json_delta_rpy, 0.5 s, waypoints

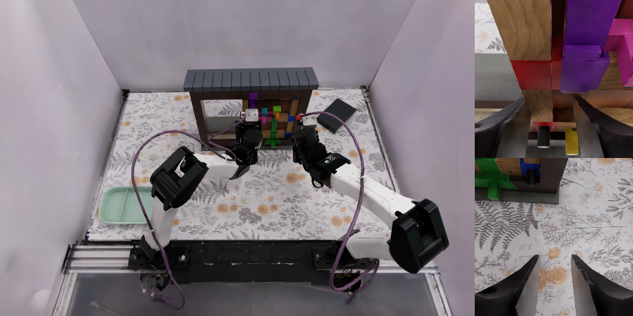R 332 -183 153, 82 -3 -57, 3 -99 11, 29. L 459 2 119, 99 0 -15, 1 -100 1, 40. Camera -179 23 949, 51 2 -86, 0 -100 -2

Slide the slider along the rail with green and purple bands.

{"right": {"position": {"x": 0.0, "y": 0.0, "z": -0.2}, "rotation": {"roll": 0.0, "pitch": 0.1, "yaw": 0.0}, "grip": 0.31}, "left": {"position": {"x": -6.6, "y": -2.7, "z": -8.0}, "rotation": {"roll": 0.6, "pitch": 1.6, "yaw": 0.2}}}
